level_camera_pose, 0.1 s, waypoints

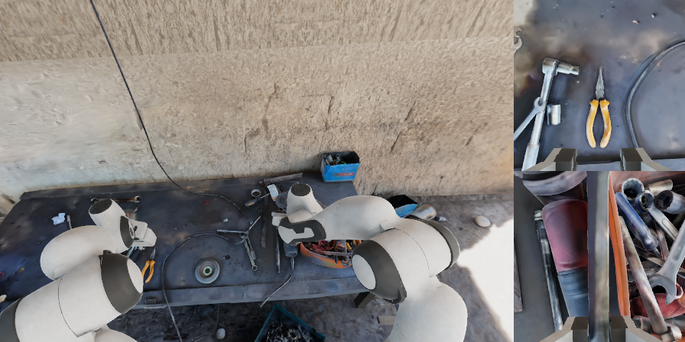R 133 999 576, 1 100 2, 98 -1 -18, 13. L -521 947 478, 0 100 0, 100 0 0, 29. Camera 1133, -3 73 68, 100 3 0
R533750394501600502598499482013 L370737370500600500600500500029

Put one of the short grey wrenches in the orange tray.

R556748399500600500587500451000 L370737370500600500600500500030
